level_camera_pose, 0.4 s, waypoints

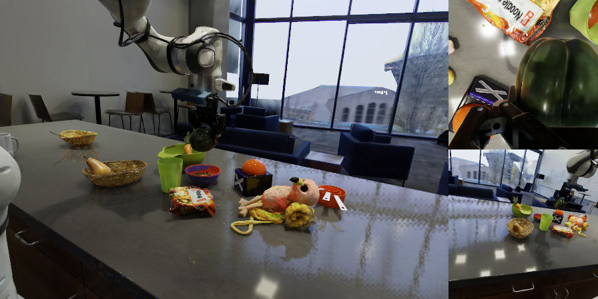R -53 198 850, 0 100 9, -79 -6 61, 78. Camera 387, 1 26 97, 100 -4 0
R487549462500600509421494561078

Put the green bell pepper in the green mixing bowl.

R465553500504598518444487582038
